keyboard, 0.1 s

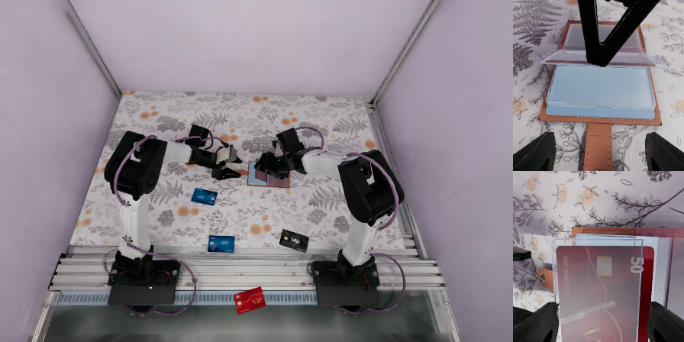R 59 810 467, -54 80 27, 82 57 -4, 56. L -33 812 471, 89 45 -2, -1 -1 -100, 58. Camera 850, 4 87 49, 100 -4 0

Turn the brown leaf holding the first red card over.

R> x4 L> d8 f2 e1
